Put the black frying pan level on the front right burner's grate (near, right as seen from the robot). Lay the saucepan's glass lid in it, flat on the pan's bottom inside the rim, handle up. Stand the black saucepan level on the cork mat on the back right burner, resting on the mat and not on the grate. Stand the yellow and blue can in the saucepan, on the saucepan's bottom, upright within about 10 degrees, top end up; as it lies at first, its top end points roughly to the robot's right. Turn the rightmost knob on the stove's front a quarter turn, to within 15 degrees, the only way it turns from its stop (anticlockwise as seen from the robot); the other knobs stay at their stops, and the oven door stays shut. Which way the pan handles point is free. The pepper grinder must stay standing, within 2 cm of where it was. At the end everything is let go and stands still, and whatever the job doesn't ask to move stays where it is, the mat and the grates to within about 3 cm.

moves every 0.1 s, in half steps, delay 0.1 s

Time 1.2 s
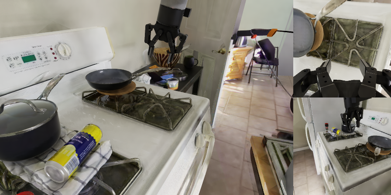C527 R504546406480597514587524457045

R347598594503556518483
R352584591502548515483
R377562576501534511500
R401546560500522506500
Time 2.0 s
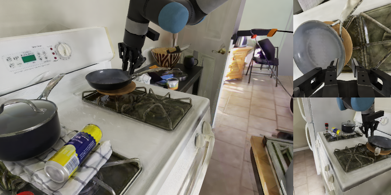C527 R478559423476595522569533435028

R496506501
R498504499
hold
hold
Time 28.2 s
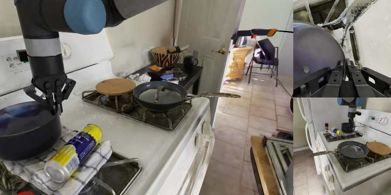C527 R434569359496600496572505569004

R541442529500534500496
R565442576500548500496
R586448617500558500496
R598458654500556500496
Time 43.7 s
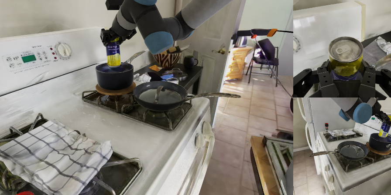C527 R462535442454558567582500557054

hold
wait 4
R501520498
R501540496
R502578494
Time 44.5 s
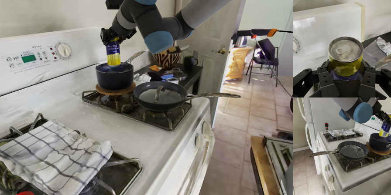C527 R462536442453557567582500557054

R505612491
R505622491
R505622491
R502598492
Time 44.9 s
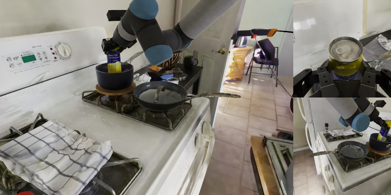C527 R462546442453557567582500557054

R502576492
R502550494
R501530496
R501518496500500500531
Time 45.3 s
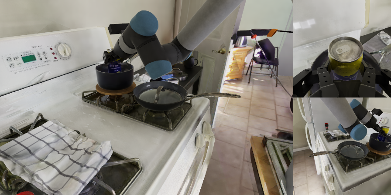C527 R462555441453557567582500557054

R501510496500500500531
R501508496500500500531
R501506496498500499531
R501506498498500499524
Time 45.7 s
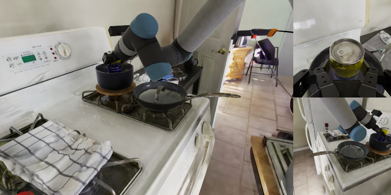C527 R462556441453557568582500557075

R501506498498500499510
R501504498
hold
hold
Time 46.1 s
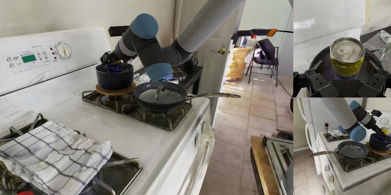C527 R462557441453557567583501556085

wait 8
R507490490
R515480479
R538460455
R557440436
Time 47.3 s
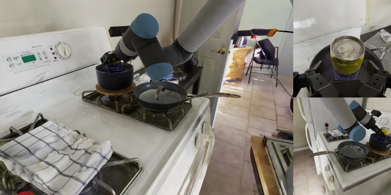C527 R463556439453558567582501557085

R597440433500492500500
R630444434500486500500
R667460450500478500500
R694474464500472500500
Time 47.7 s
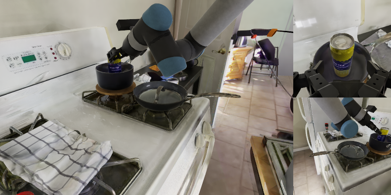C527 R475550431451558565580501560085

R712484475500468500500
R723490481500466500500
R727492482500464500500
R729494482502464499500
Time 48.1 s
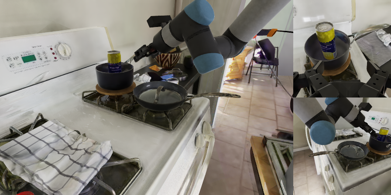C527 R501548429443559557572501570085

R727498480502464501500
R726504477502462501500
R715528466500462500460
R702552454500460500460
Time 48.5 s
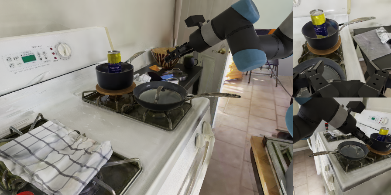C527 R529549427436560548560500580085

R689580439500458500460
R678600428501456502490
R667614422501456504460
R661624416501454504460
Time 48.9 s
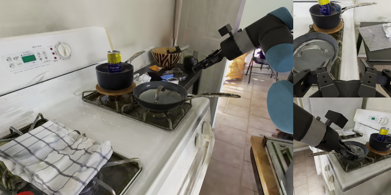C527 R551559420429562535545500589045

R639640412497456512460
R620654404492454519460
R592670396487454530468
R567680388480456538482
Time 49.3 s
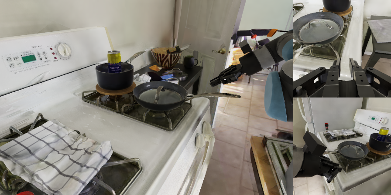C527 R564571414425561525533502595012

R544684386476458545494
R525680387476460547500
R513646406480470540500
R507616427484476533500
